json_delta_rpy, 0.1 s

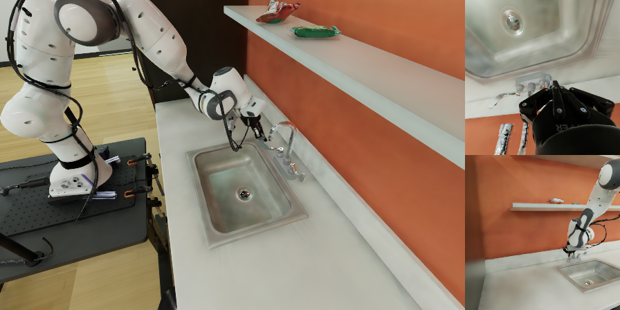R 721 -91 206, 46 -14 -88, 28 96 0, 0. Camera 383 -715 778, 21 69 -69, 95 -31 -1

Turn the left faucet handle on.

{"arm": {"position": {"x": -7.3, "y": 0.3, "z": 11.5}}}
